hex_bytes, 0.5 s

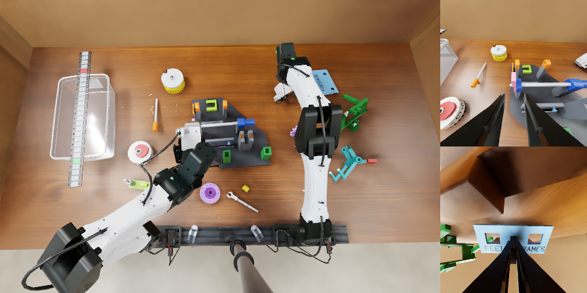R 327 850 519, 63 74 23, -32 -2 95, 10. L -87 736 272, -5 51 86, 100 -1 6, 32. Camera 894, -1 95 30, 100 1 0

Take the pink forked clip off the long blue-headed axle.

7FD7F5807800800800FFF7FF804800800800800AC0
